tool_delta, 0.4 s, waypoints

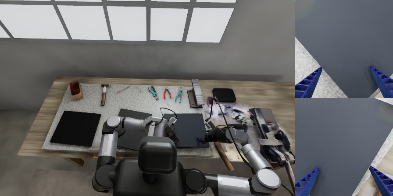R 390 1070 422, -42 81 41, 80 13 58, 103. L 160 1069 422, 36 89 27, 78 -12 -62, 103. Camera 1115, 0 82 57, 100 0 0

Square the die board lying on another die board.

R500503496501500500500 L496501495499498500500
